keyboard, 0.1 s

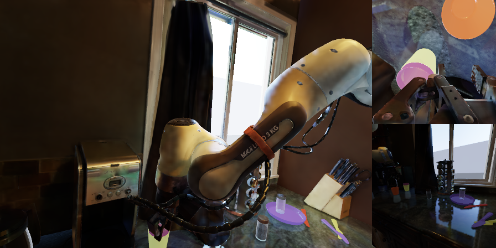R -40 368 504, -10 97 21, -52 13 -84, 41. Camera 523, 1 9 100, 100 -8 0

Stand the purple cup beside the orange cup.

> a4 r3 w8 x1
